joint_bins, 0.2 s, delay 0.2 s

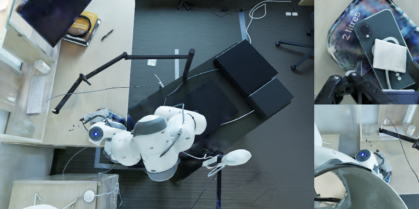R joints 43 26 -64 -153 24 168 -116, 351 -271 83, -5 -33 -94, -96 28 -5, 74. Camera 197 93 1291, -16 -23 -96, -83 56 0

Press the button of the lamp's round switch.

129 128 137 132 131 124 136 216
